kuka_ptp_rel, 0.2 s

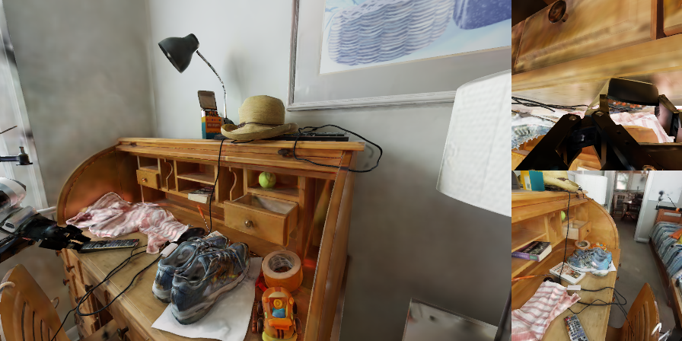R joints 49 37 9 -126 -78 117 153, 393 301 28, 66 -49 -57, 53 84 -10, 50. Camera 316 -596 438, 77 60 -19, 62 -79 1

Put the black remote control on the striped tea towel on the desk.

PTP_REL {A1 0.11, A2 0.29, A3 -0.16, A4 0.43, A5 0.46, A6 0.03, A7 -0.37}
GRIP(11.4)
